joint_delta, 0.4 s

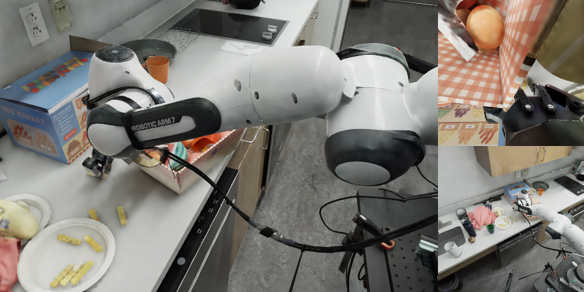R joints 6 64 -24 -54 28 132 -8, 858 -92 214, 30 -2 -95, 15 99 3, 31. Camera 446 450 819, 16 -75 -65, -98 -21 0

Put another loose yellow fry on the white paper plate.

R488526505542505488514469
